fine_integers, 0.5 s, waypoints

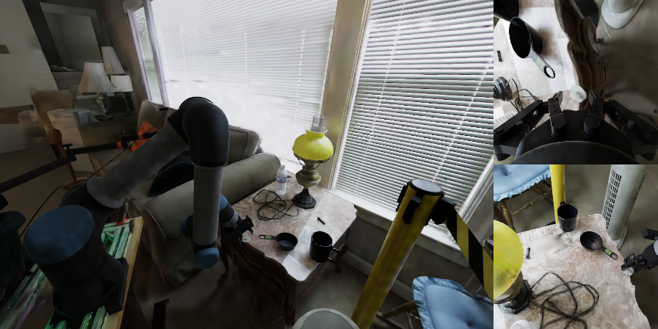R 507 150 24, 46 8 -89, -87 -14 -46, 56. Camera 258 -466 732, 34 82 -45, 92 -39 0
50707,15047,2450,-20810,17808,-4348,5604

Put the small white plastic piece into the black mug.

48906,14901,1767,-15891,13484,-8911,5619
